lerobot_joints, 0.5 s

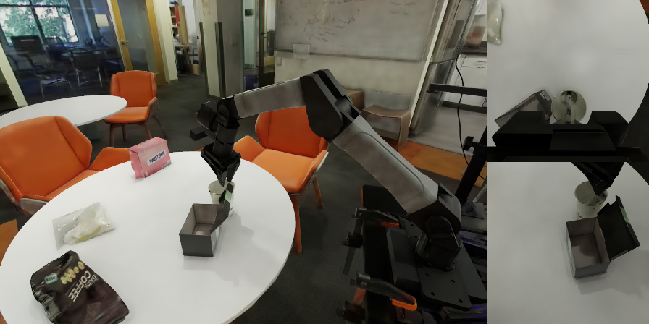R joints -15 146 128 -52 1 5, 514 -140 139, 33 -11 -94, -35 -94 -2, 27. Camera 224 456 573, 31 -82 -49, -94 -35 -3
{"j1.pos": -15.4, "j2.pos": 145.7, "j3.pos": 127.6, "j4.pos": -51.6, "j5.pos": 0.9, "j6.pos": 5.1, "grip.pos": 37}

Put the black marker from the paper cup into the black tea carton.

{"j1.pos": -15.1, "j2.pos": 155.7, "j3.pos": 139.0, "j4.pos": -56.9, "j5.pos": 2.4, "j6.pos": 6.1, "grip.pos": 37}
